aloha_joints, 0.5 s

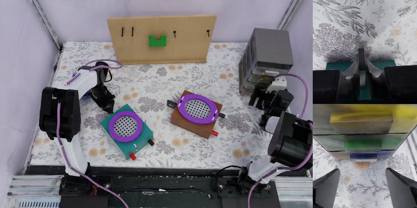R joints -25 91 29 38 -15 -6, 379 -432 81, 91 -13 -38, -15 -99 -1, 73. L joints -8 109 75 -53 -2 -49, 328 246 46, 5 4 -100, 67 -74 1, 10. Camera -173 12 972, 50 2 -87, 1 -100 -2
[-0.131, 1.908, 1.309, -0.927, -0.041, -0.862, 0.12, -0.430, 1.585, 0.502, 0.667, -0.254, -0.107, 0.83]

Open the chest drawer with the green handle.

[-0.131, 1.908, 1.309, -0.927, -0.041, -0.862, 0.00, -0.406, 1.657, 0.617, 0.654, -0.233, -0.096, 0.84]
